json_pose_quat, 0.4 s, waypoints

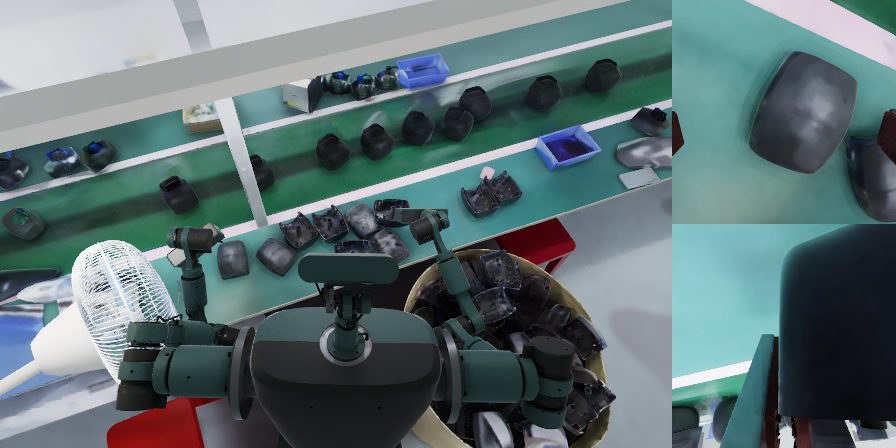R 580 -230 86, 54 15 -83, -9 99 12, 3. L 404 425 144, 30 2 -95, 63 -76 19, 86. Camera -103 18 1305, 46 0 -89, 2 -100 0
{"right": {"position": [0.580, -0.230, 0.086], "rotation": [0.286, -0.028, 0.955, 0.072], "gripper": 0.003}, "left": {"position": [0.404, 0.425, 0.144], "rotation": [0.046, 0.925, 0.347, 0.147], "gripper": 0.086}}

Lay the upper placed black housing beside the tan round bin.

{"right": {"position": [0.565, -0.335, 0.064], "rotation": [0.275, 0.208, 0.937, -0.052], "gripper": 0.000}}
